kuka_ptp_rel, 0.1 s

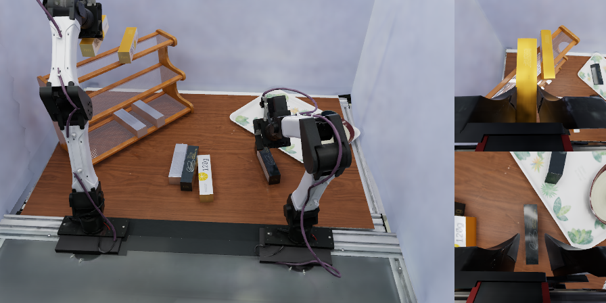R joints 16 74 40 -10 0 0, 321 -215 93, 68 19 -71, 27 -96 0, 60. L joints 6 108 147 -71 3 1, 443 352 418, 84 5 -54, 7 -100 1, 34. Camera -719 -123 1005, 74 3 -67, 5 -100 1

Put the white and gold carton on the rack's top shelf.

R: PTP_REL {A1 -0.29, A2 0.44, A3 -1.90, A4 2.79, A5 -0.62, A6 -0.36}
R: GRIP(61.5)
L: PTP_REL {A1 -0.11, A2 -1.42, A3 -3.87, A4 2.28, A5 -0.11, A6 -0.10}
L: GRIP(0.0)
